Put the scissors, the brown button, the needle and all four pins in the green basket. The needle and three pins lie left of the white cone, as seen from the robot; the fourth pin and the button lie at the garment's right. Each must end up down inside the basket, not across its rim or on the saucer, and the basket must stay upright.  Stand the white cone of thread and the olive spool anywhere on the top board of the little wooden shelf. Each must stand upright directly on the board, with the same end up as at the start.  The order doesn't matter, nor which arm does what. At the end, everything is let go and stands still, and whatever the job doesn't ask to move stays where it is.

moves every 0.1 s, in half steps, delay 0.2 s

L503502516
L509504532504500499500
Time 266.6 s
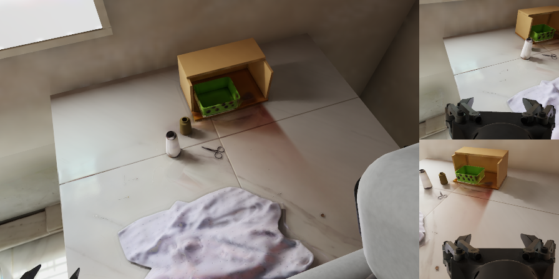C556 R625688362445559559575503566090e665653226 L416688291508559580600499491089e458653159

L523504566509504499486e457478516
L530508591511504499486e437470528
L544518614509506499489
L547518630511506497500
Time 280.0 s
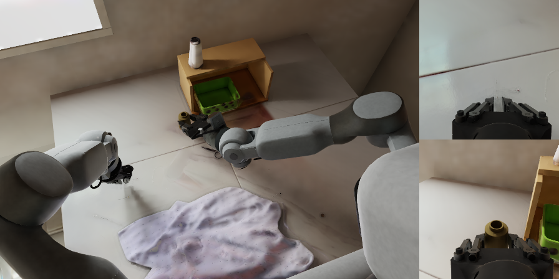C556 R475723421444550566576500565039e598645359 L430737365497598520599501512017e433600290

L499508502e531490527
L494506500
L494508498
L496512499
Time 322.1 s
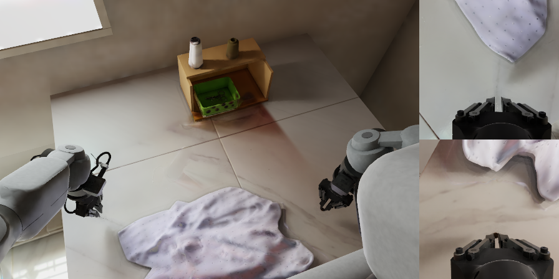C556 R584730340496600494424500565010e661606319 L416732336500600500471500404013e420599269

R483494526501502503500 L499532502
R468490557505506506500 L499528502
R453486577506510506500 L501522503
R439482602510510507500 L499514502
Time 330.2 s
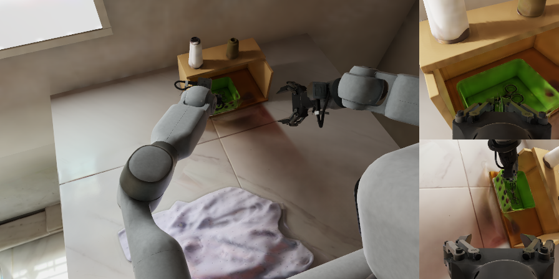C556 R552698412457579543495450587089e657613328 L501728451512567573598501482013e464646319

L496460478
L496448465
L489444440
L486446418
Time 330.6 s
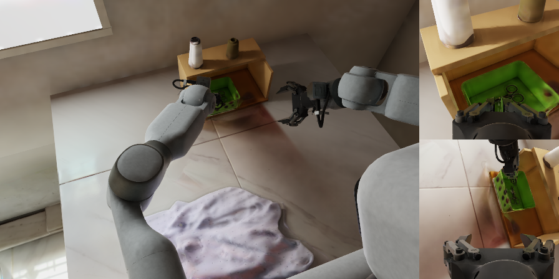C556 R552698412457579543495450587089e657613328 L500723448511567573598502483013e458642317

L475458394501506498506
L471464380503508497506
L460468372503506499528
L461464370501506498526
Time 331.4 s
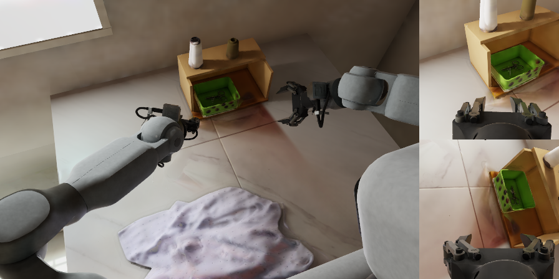C556 R552698412457579543495450587089e657613328 L481706406514565574598501480053e420627284

L478476430501504498520
L487484456502502501507
L498492479e496488480
L500496494e499488496
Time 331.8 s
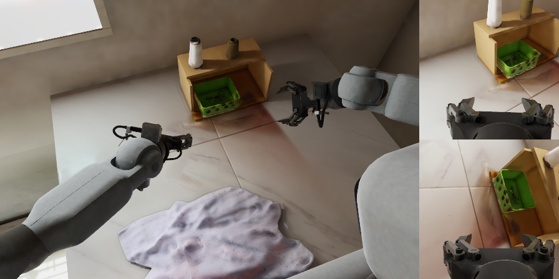C556 R552698412457579543495450587089e657613328 L473700390516565575598501479087e411624267

hold
hold
hold
hold
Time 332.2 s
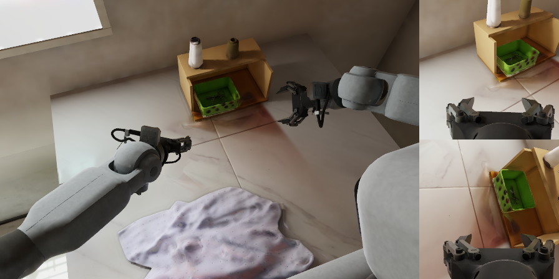C556 R552698412457579543495450587089e657613328 L473700388515564575598502478087e411623264

hold
hold
hold
hold
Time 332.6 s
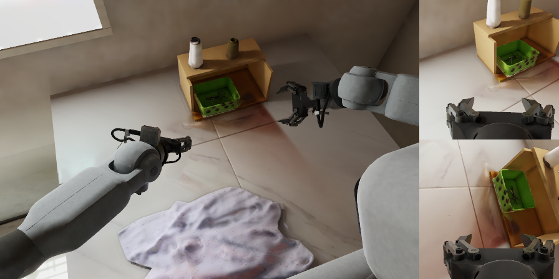C556 R552698412457579543495450587089e657613328 L473699388516564575598502478087e411623264

hold
hold
hold
hold
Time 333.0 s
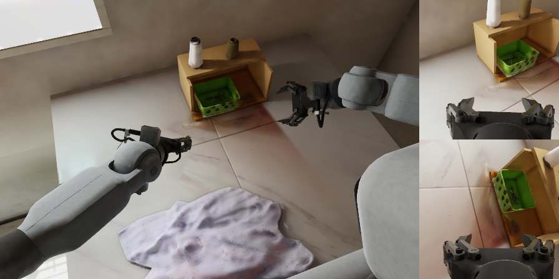C556 R552698412457579543495450587089e657613328 L473699388516564575598502478087e411623264

hold
hold
hold
hold
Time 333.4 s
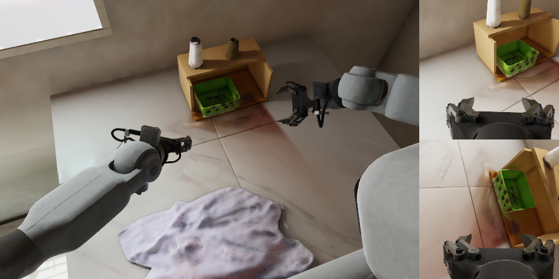C556 R552698412457579543495450587089e657613328 L473699388516564575598502478087e411623264

done
